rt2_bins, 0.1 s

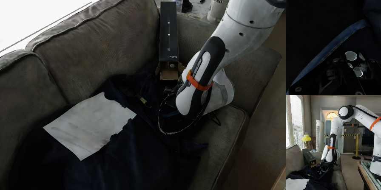R 544 -135 78, 31 -4 -95, 85 45 26, 27. Camera 213 398 818, 46 -48 -74, -72 -69 0

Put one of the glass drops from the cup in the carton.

0 128 128 128 128 128 128 255
